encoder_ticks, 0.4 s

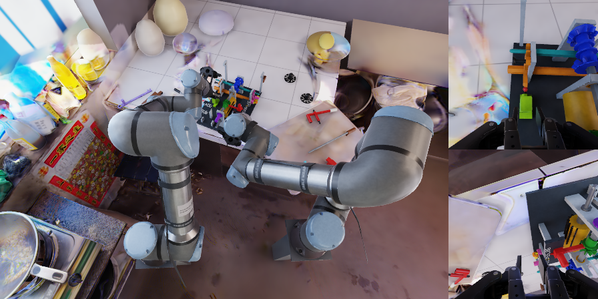R joints -34 -94 -127 -41 52 -88, 502 -94 152, 58 -24 -78, 57 80 19, 29. L joints -95 -121 -100 -22 79 19, 708 64 91, 43 -24 -87, -46 -89 2, 29. Camera -122 18 1068, 47 0 -89, -4 -100 -2
1667,983,607,1586,2638,1048,29,972,667,911,1802,2942,2266,29

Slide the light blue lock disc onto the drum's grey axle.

1667,983,607,1586,2638,1048,29,973,671,910,1802,2941,2267,29
